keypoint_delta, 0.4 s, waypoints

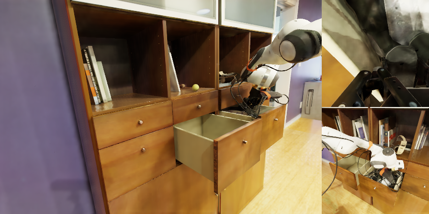R 589 303 1065, -16 91 39, -96 -5 -26, 47. Camera 474, -2 22 98, 100 8 0

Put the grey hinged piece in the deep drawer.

R505493487461497490538502510
